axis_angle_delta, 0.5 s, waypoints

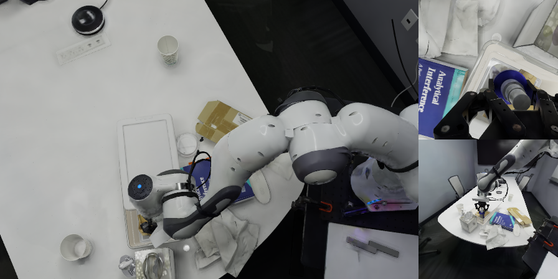R 644 231 131, -14 15 -98, 75 66 0, 50. Camera 486 355 1483, 5 -31 -95, -99 -15 0

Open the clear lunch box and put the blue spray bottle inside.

position: 0.0 0.0 -0.1; rotation: 0.36 -0.18 0.92 0.2; gripper: 7.0
